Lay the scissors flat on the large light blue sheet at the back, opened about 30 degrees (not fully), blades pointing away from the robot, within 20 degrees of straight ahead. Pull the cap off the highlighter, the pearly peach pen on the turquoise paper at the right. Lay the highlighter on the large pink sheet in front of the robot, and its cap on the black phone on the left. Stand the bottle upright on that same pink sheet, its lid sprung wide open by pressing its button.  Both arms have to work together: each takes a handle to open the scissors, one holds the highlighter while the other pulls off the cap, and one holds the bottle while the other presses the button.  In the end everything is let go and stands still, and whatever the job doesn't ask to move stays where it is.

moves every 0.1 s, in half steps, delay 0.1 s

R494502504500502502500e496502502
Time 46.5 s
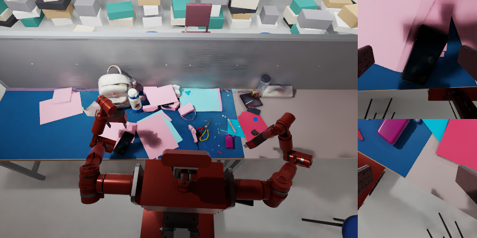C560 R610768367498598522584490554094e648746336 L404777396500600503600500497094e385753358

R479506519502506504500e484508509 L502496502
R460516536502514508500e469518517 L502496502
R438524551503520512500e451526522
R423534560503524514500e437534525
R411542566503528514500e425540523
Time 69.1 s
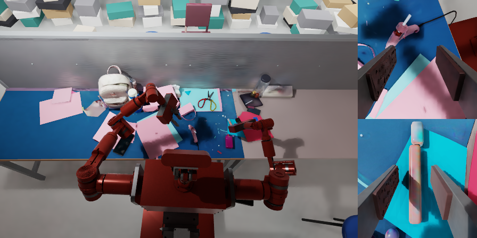C560 R598807414483587546594500535035e636768323 L501758394547587485469500405044e416724375

R500514500
R500508500
hold
R500500500502498500464
R500500500502498500464
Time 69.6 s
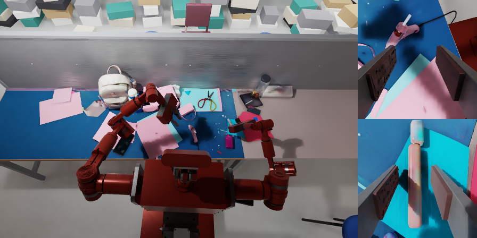C560 R598808415482587547594500535027e636768323 L501758394547587485469500405044e416724375

R498502500500500500480e492506500
R500500500500500500488
R500500500500500500488
R500500500500500500488
R500490502
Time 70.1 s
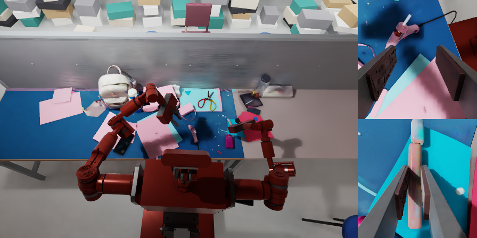C560 R598808415482587547594500535012e636769322 L501758394547587485469500405044e416724375

R500482502
R500480504
R500478508
R500478508
R500478508
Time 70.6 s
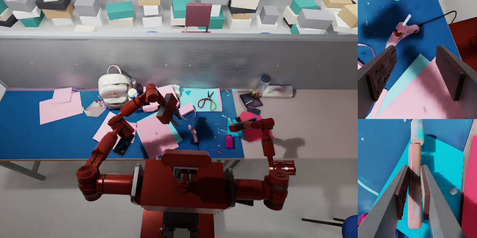C560 R598805415483587546594500535012e636768324 L501758394547587485469500405044e416724375

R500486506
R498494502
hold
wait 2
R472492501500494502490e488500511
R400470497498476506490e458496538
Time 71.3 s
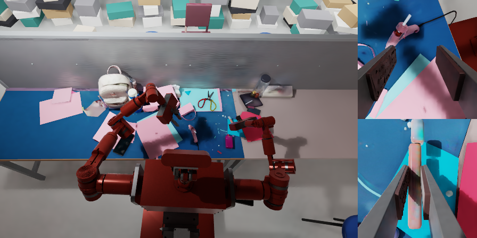C560 R597802416482587546593500536012e633766328 L501758394547587485469500405044e416724375

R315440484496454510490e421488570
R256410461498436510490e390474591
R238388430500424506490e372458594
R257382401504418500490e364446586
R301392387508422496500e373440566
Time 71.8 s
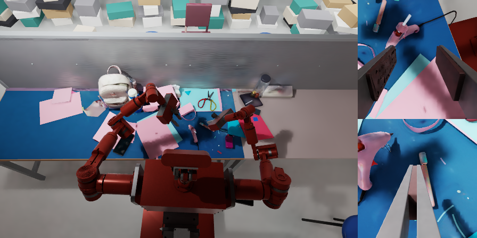C560 R544782405457586528563506577000e612761345 L501758394547587485469500405044e416724375

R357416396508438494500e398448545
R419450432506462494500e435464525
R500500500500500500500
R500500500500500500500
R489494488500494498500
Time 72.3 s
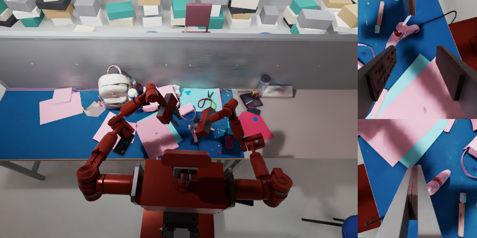C560 R520768390452586515533502594000e594752354 L501758394547587485469500405044e416724375

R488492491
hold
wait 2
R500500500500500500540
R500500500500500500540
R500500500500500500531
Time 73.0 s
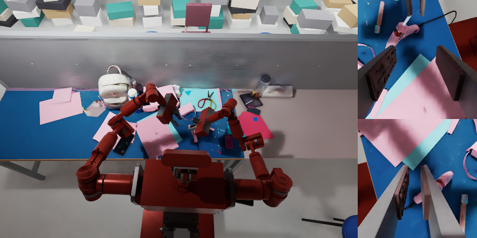C560 R519767388452586515531501595022e593751354 L501758394547587485469500405044e416724375

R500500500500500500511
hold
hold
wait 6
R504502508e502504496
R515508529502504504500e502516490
